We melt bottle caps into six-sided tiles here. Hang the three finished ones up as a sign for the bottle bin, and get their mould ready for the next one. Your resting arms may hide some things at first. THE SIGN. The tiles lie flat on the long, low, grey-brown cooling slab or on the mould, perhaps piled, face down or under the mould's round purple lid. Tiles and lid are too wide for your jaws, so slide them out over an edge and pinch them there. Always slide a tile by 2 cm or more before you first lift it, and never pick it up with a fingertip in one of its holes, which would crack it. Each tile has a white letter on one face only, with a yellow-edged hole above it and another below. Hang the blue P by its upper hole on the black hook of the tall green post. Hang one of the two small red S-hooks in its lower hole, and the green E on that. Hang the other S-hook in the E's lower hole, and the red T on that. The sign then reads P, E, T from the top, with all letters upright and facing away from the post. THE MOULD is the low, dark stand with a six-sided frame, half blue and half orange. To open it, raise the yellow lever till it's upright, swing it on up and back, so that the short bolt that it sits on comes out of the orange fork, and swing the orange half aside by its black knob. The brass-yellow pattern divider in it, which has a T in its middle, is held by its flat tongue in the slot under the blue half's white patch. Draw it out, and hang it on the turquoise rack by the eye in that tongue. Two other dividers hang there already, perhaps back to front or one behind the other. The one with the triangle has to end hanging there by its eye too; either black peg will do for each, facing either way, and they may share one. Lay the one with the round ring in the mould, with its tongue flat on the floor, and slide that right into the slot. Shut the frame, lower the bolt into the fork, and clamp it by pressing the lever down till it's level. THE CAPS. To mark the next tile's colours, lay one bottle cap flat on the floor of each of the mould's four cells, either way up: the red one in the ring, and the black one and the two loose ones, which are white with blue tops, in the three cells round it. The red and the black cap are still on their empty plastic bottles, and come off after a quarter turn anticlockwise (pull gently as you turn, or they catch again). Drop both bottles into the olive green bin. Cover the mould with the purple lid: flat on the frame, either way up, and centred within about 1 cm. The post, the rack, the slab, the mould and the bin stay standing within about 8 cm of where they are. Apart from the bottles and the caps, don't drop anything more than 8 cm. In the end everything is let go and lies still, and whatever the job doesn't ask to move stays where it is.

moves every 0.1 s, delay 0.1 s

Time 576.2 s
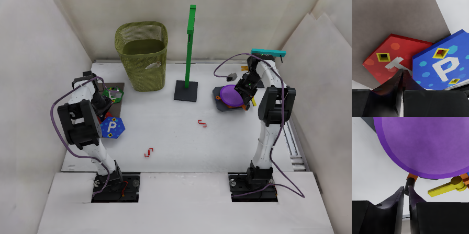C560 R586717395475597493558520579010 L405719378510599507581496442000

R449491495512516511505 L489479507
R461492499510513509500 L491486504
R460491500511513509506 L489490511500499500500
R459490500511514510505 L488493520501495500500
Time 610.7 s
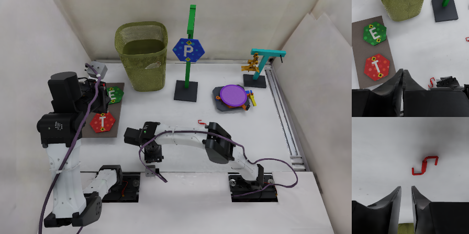C560 R471727338503600502400503494017 L437642357524547585596501472000

R494507498502498500500
R496509498
R497512497
R499515496
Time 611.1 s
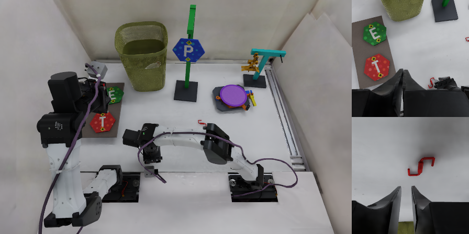C560 R470727338501600504400502493017 L437642357524547585596501472000

R499516496
R500515496
R500512496
R500510495499498498500
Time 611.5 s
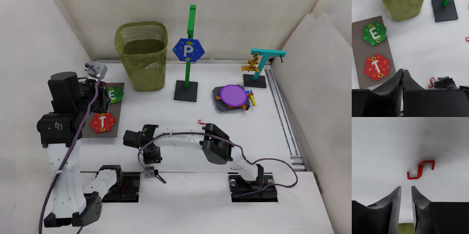C560 R470729339501600504400501493017 L437642357524547585596501472000

R500508495499498498500
R501508495499498498500
R501508495499498497500
R501508495499498498500
R501506496
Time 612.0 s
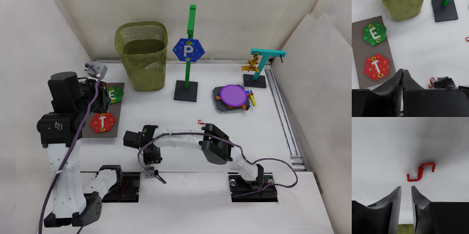C560 R470731338502600503400502492017 L437642357524547585596501472000

R500501498
hold
hold
hold
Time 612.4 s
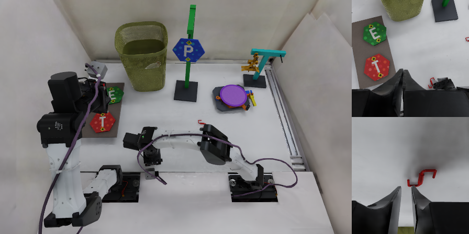C560 R470732337503600503400503491017 L437643357524547585596501472000

hold
R500498500
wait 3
R500498501
R499501501
R498503502
R497505502
R497507502500501500500
R497507502
R497507502
R496507502
R496507503
R496508502
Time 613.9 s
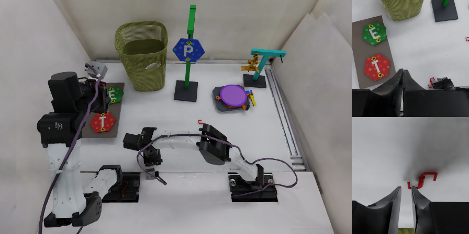C560 R470733337503600503400504491017 L437643357524547585596501472000

R497510502
R498511502
R499512502
R500512501
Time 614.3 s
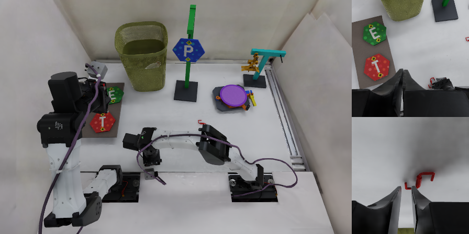C560 R469734338502600504400502491017 L437643357524547585596501472000

R501511501
R502510501
R502509501
R502508501
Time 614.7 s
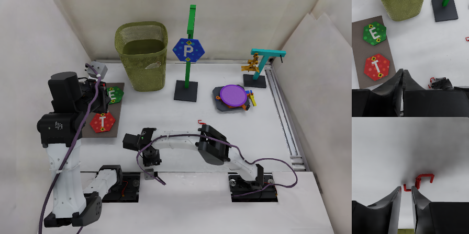C560 R468735338502600504400502491017 L437643357524547585596501472000

R502507501
R502505501
R501502501
R501502501
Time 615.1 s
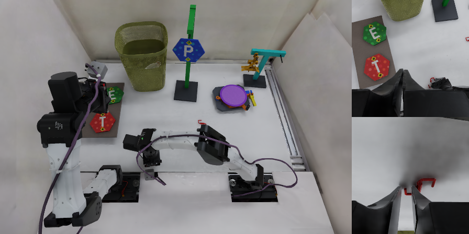C560 R469736338503600503400503491017 L437643357524547585596501472000

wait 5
R501501500500501500483
R501501500500501500483
R502501500500501499490
R505501499
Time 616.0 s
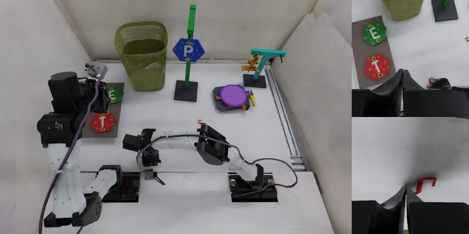C560 R467736338500600504400501491003 L437643357524547585596501472000

R505501499
R504501499
R504501500
R504501499
R504501499
R504501499
R504501499
R504501499
R503501499
R503501500
R504501499
R503501499
R503501499
R503501500
R503501500
R503494499
R503488499
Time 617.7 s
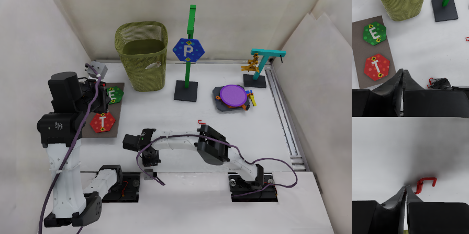C560 R468736338501600504400501492003 L437643357524547585596501472000

R502480499
R499473501
R493468502501499503498
R484464504502499507498
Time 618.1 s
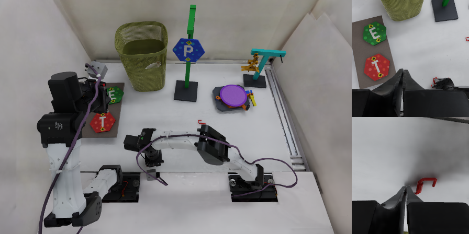C560 R473734337510599502401510492003 L437643357524547585596501472000

R484462509501501514498
R488462514501502518498
R491459518500503523498
R486448522501504529498
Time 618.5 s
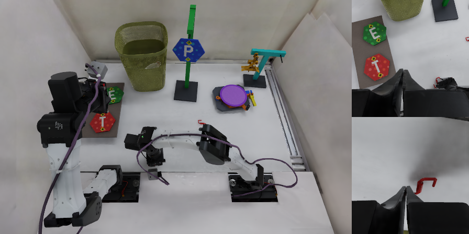C560 R478733337513599500401513494003 L437643357524547585596501472000

R480439526501505536498
R477437526501504538498
R479437526501504540498
R480435529501504541498
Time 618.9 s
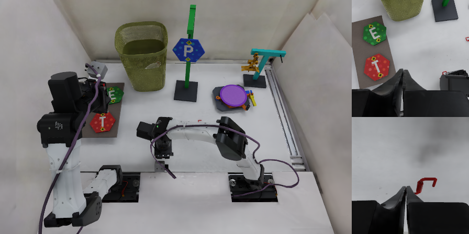C560 R483724342498600498400498502003 L437643357524547585596501472000

R481432531502504543498
R481428533502504544498
R481425533503503545498
R475436524504500537498
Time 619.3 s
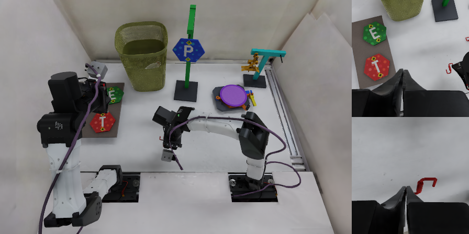C560 R490714351471595496405471515003 L437643357524547585596501472000

R477435524505500537498
R479433525506501538498
R487429528505502540498
R485431526507501535498
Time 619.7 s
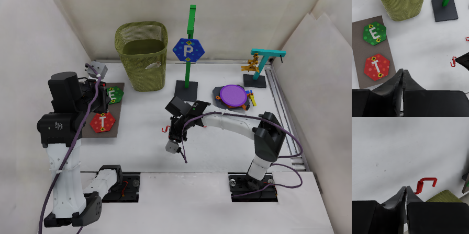C560 R492708355455589495412457521003 L437643357524547585596501472000

R484425528508502537498
R485425526507502537498
R491423528506503539498
R490427526507502534498
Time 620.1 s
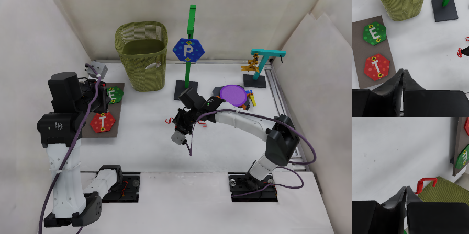C560 R496699362436577498426439530003 L437643357524547585596501472000

R490423526509502536498
R491421524509502537498
R490430518509500532498
R496422524510502534498
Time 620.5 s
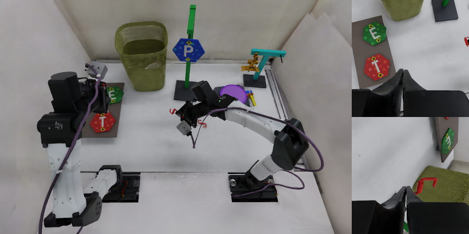C560 R499692368422563502442428538003 L437643357524547585596501472000

R491428518512500528498
R496425520511501531498
R501419523512502533498
R500425519512501530498
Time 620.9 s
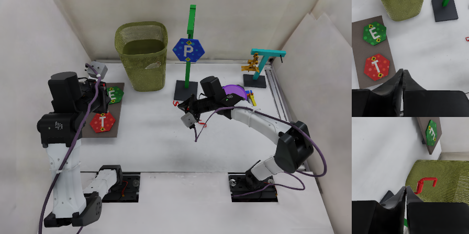C560 R500686373415552506455421542003 L437643357524547585596501472000

R503418521513502531498
R496425512514499526498
R501421515514501529498
R507418519514502531498
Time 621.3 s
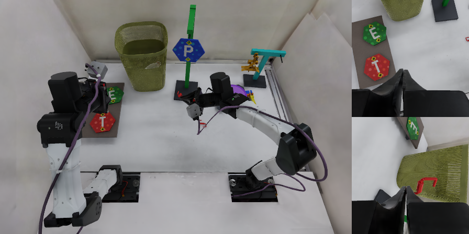C560 R503678379407536511473416547003 L437643357524547585596501472000

R506423516515502527498
R502428509516500522498
R503424508517500523498
R504430513516499520498
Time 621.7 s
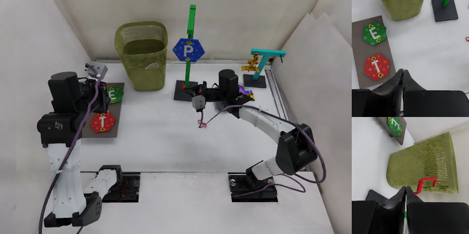C560 R506673384404524517487414550003 L437643357524547585596501472000

R505434520517499518498
R504440517517499515498
R500446517517498512498
R498446515518497510498
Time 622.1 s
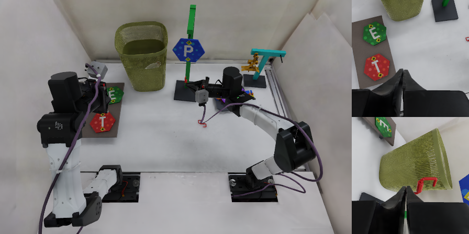C560 R508670389403516519496414552003 L437643357524547585596501472000

R498444516519497510498
R499445514519498509498
R499448511519498509498
R499450509519498508498
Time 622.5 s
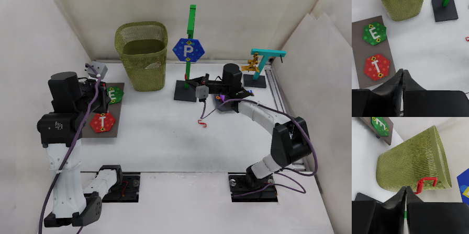C560 R508669393403515519497414551003 L437643357524547585596501472000

R499450510519498508498
R500450512519498508498
R500450512519498508498
R500449509519498508498
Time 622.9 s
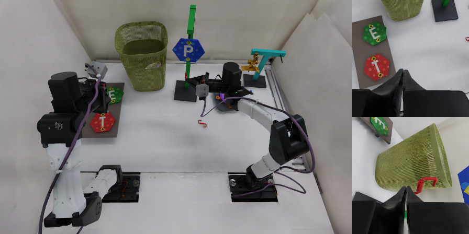C560 R508669396403515519497414552003 L437643357524547585596501472000

R499449506519498508498
R498448503519498508498
R498448503519498508498
R498448503519498508498
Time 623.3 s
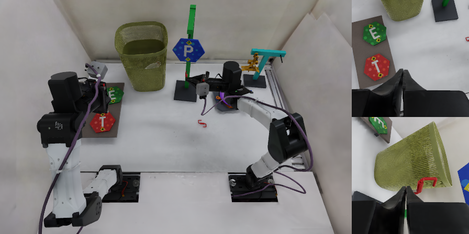C560 R509669397403514518497414552003 L437643357524547585596501472000

R498449503519498508498
R498453502518499507498
R500465501514499506498
R500477500510500504498
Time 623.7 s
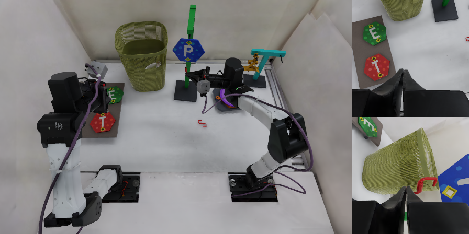C560 R508661398402508518500410543003 L437643357524547585596501472000

R501483499507500503498
R501488499505500502498
R501491499503501501498
R501494499
